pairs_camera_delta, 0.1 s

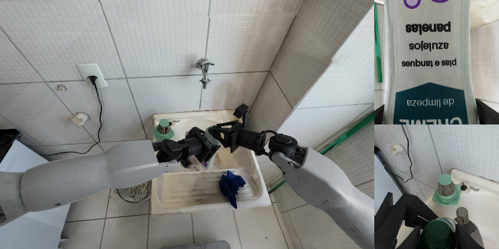R 103 16 585, -73 -25 63, 67 -41 62, 31. L 92 63 640, 70 -12 70, -59 -66 47, 72. Base. Head -5 55. Camera 783, 1 -59 -81

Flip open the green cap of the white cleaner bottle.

R: position x=-1 y=-1 z=-2 rotation rx=-6.6 ry=-5.7 rz=+4.2 grip=-6 | L: position x=-1 y=+1 z=+0 rotation rx=+0.0 ry=-0.2 rz=+0.1 grip=-41 | base forward=+0 left=+0 turn_left=+0.0
